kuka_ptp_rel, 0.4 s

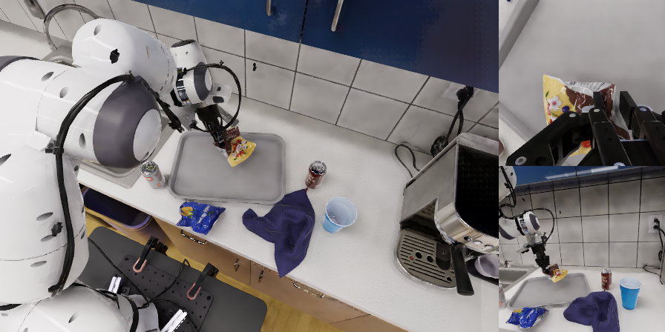R joints -4 29 12 -109 -26 126 52, 585 24 235, -12 -27 -95, 48 83 -30, 22. Camera 86 -300 1003, 49 21 -84, 39 -92 0

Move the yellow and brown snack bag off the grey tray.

PTP_REL {A1 -0.06, A2 0.12, A3 0.20, A4 -0.24, A5 0.05, A6 0.06, A7 0.16}
GRIP(21.8)
